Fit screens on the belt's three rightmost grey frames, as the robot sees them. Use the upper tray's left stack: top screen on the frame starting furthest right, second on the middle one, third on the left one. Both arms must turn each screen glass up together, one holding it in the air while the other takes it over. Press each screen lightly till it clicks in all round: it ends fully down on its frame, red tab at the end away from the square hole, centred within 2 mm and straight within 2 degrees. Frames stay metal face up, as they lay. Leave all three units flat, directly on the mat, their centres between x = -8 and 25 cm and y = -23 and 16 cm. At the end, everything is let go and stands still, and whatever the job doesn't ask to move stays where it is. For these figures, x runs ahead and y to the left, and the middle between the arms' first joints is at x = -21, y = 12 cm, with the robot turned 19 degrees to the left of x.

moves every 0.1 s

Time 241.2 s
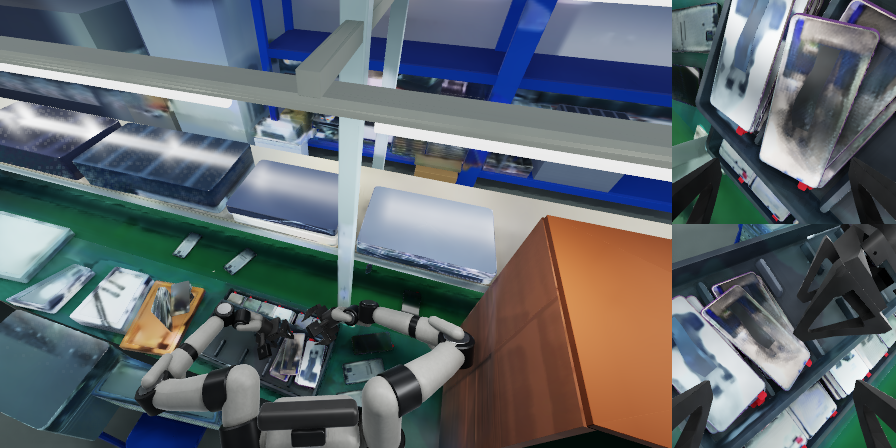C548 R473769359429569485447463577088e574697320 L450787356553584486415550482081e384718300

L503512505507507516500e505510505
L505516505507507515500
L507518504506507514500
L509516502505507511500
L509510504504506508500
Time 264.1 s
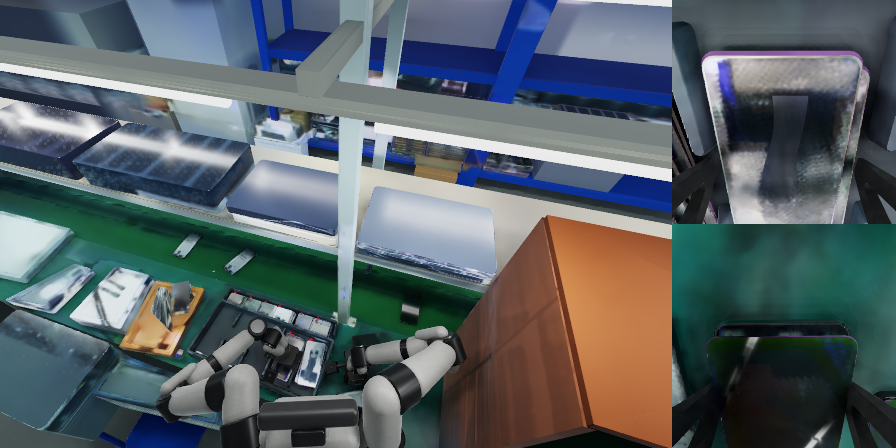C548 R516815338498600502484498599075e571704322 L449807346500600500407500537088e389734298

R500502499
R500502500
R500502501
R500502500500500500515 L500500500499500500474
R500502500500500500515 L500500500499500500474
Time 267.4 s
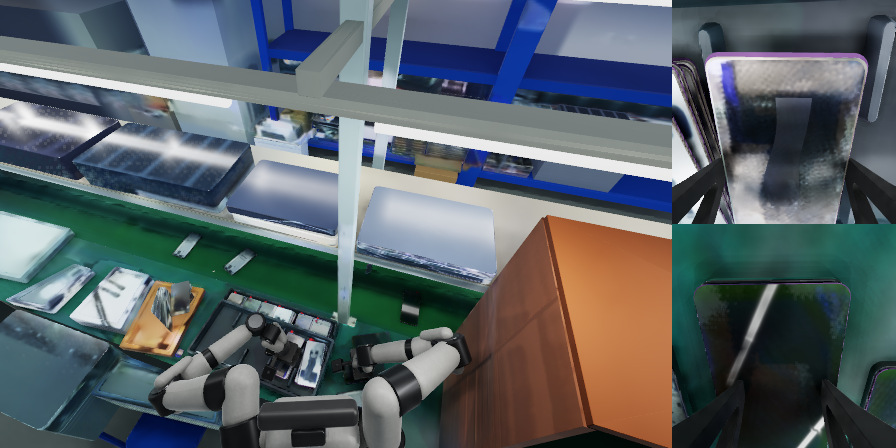C548 R521814340499600503485497599048e572701320 L450798346500600499407501537075e387726300

R499506497 L499493501
R499505497 L500494499
R500505497 L500494499
R500505497 L500495499
R500506497 L500494500
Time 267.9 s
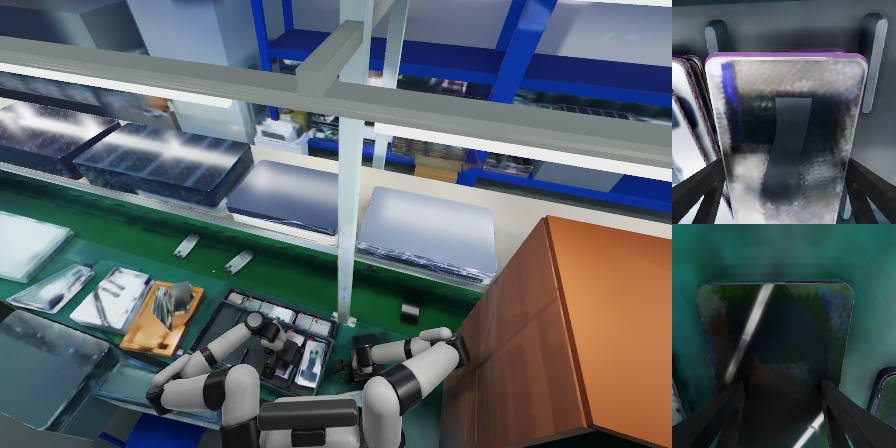C548 R521815340499600503485497599048e572702321 L450795346501600499407501537075e386724301

R500500500 L500500500
L500500500
R500500499
R500499499
R501498499
R500497498
R499498498
R500494499
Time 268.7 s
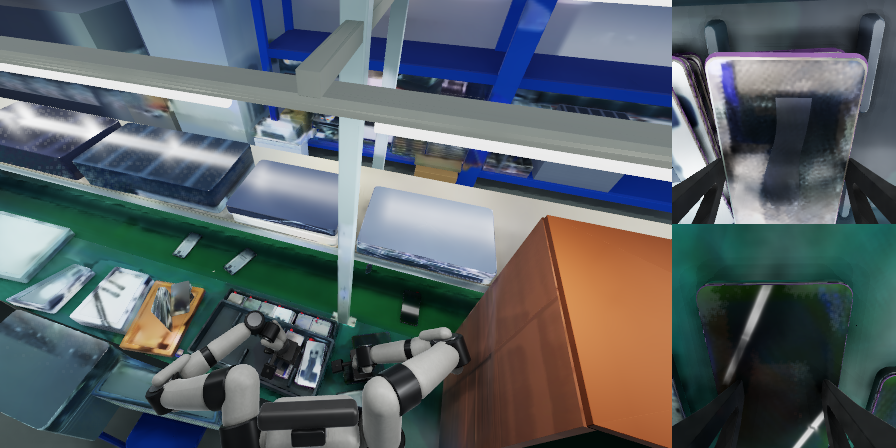C548 R521815340499600503485497599048e572702321 L450795346500600499407501537075e386724301

R500490498
R497483497500500500523
R495482496499501499523
R497486495499501499513
R497490496499500500520
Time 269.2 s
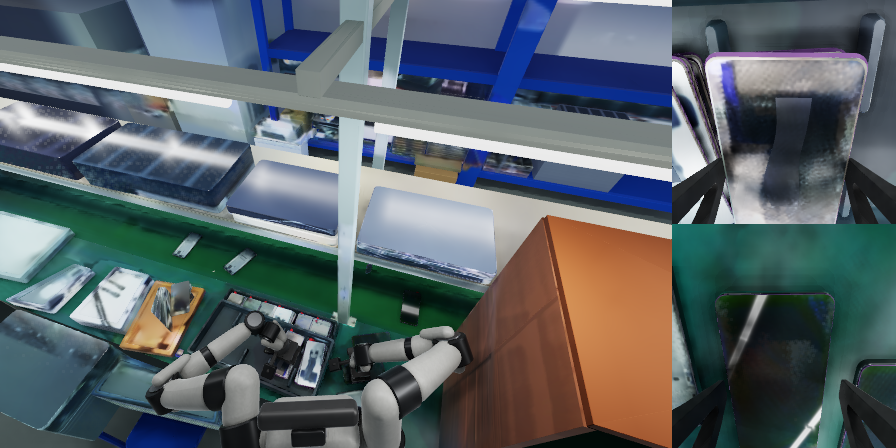C548 R518809340498600504484496599075e572698320 L450795346500600499407501537075e386724301

R495490497499500500519
R495491497499501499510
R495492496
R494493498
R495494498
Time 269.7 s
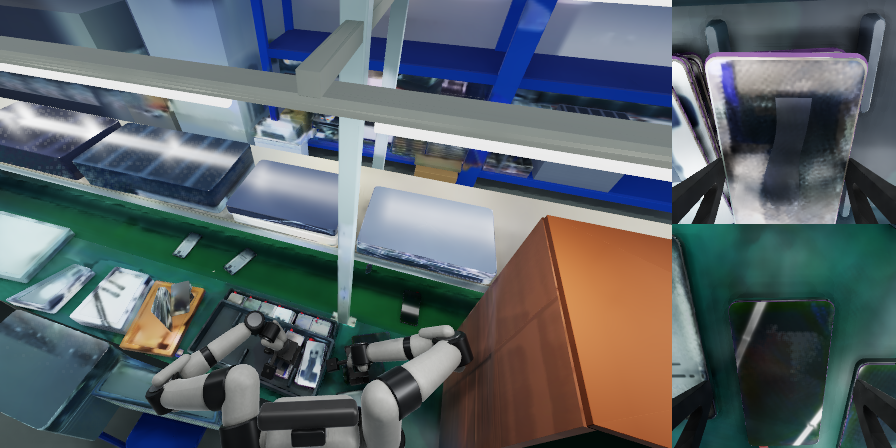C548 R517806338499600503485497599088e572698320 L450795346500600499407501537075e386724301

R495494499
R495493499
R495493499
R497495499 Le500495502
R498497499 Le500495502
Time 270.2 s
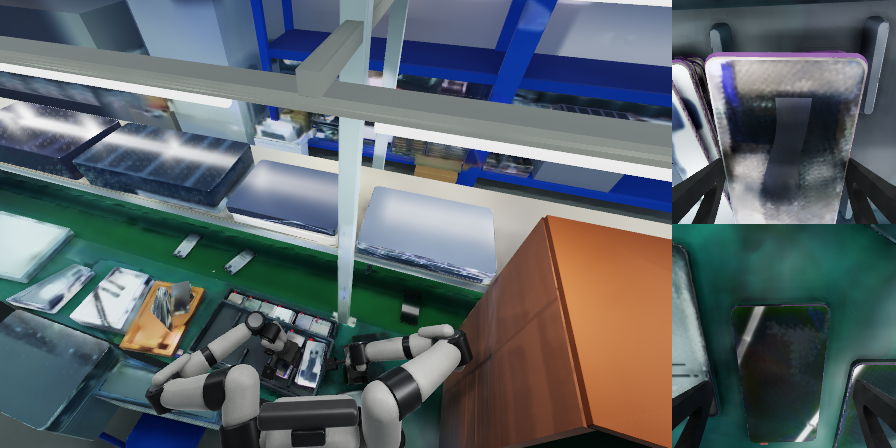C548 R515804338499600503485497599088e572697321 L450795345500600499407501537075e386723301

R498498499 L498499502
R498498499 L498500502
R499498499
hold
hold
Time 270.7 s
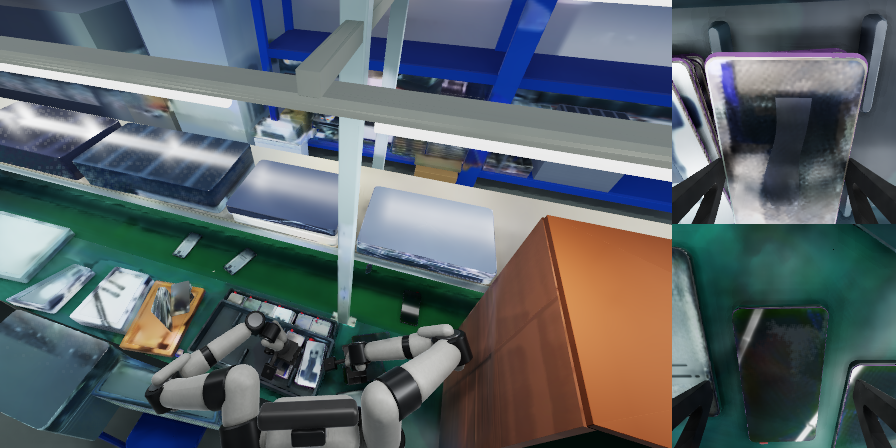C548 R515803338499600503485497599088e572697321 L450795346501600499407501537075e386723301

hold
hold
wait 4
R491494504500497506500 L500496501496496493490
R482487508501493511500 L501493502492492487490
R480483512503492512500 L498491505491490486490
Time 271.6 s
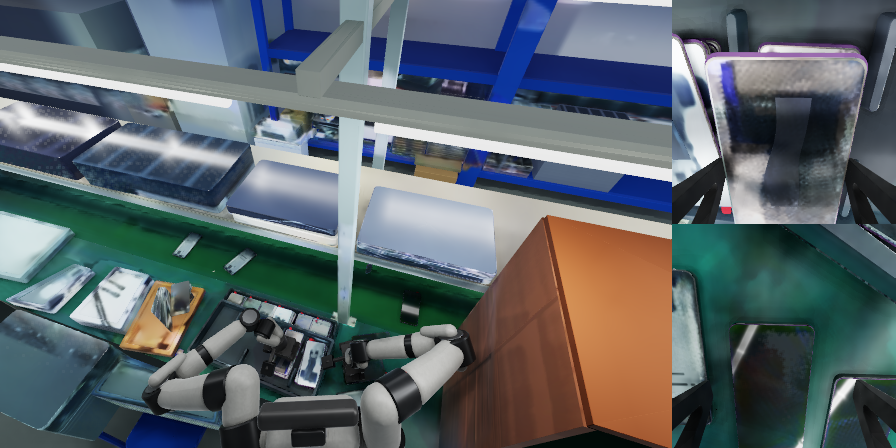C548 R511801340491600503481496598088e572694320 L450793347510599495405511531075e385722300

R481483511503492512500 L501492502491491486490
R480484510502492512500 L502492500490491485490
R481484511502492512500 L501492501490491485490
R480483512503492512500 L501491502491491485490
R482483513503492512500 L502491501491491485490
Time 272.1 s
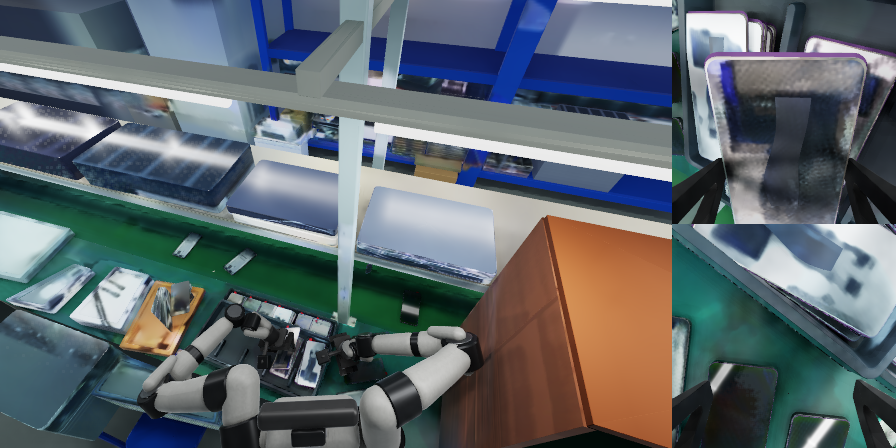C548 R498792343467594502467487593088e575689316 L452788349541590484410543508075e384721298

R482484512502492512500 L502491500490491485490
R483485513503493511500 L501491501490491485490
R483485512503493511500 L502490503491491485490e500509495
R482485511502492512500 L502490503491490485490e500510495
R483485512502492512500 L503492501490491485490
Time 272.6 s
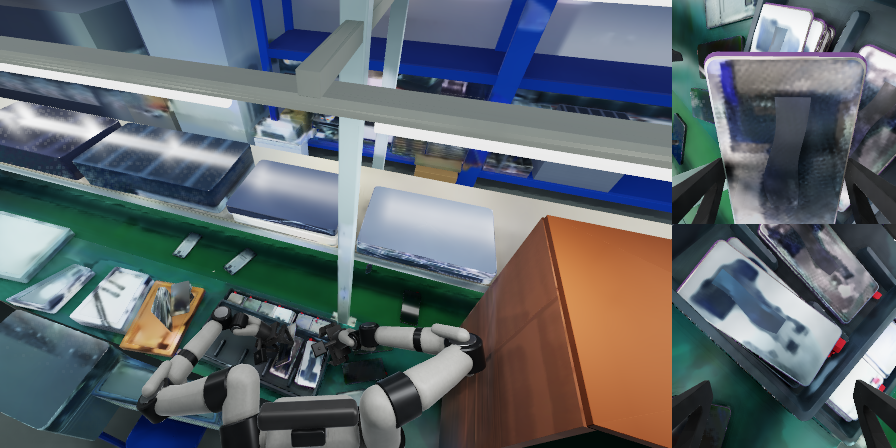C548 R486782349446584499458475587088e575689315 L452783350566572481425565485075e383723296

R484487510502492511500 L503491501490491485490
R483486509502492512500 L503490503491491485490
R482486509501492512500 L504490501491491484490
R482487507501493512500 L502492501490491484490
R483488505501493513500 L502492502490491484490
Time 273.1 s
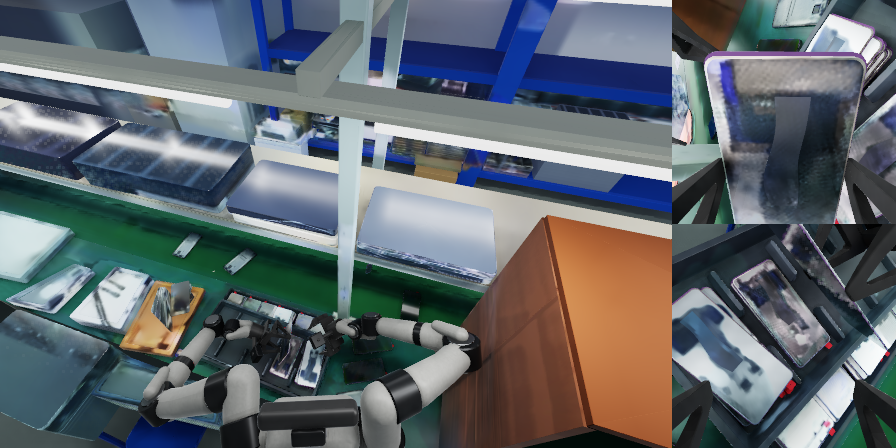C548 R478774353431572493454464581088e575691317 L452780352584551484446577464075e384726295

R487491504501494514500 L503491502491491484490
R490494505501496514500 L505491501491491484490
R491494504501497514500 L505492500490491484490
R490493503501496514500 L504492501490491484490
R490493503502496514500 L503491502491491484490
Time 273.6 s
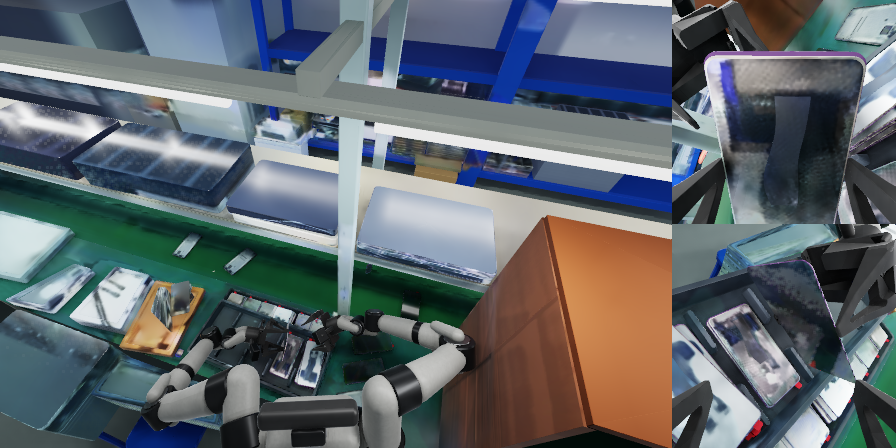C548 R471768355415551487459451577088e575699319 L453775354597522495479580443075e384729293

R491493504502496514500 L503491502491491484490
R491493502501496515500 L503491502491491484490e503514491
R491492503501497515500 L503492502490491484490e503515489
R490493501501496514500 L503493501490491484490
R491492501501496514500 L503492502491491484490
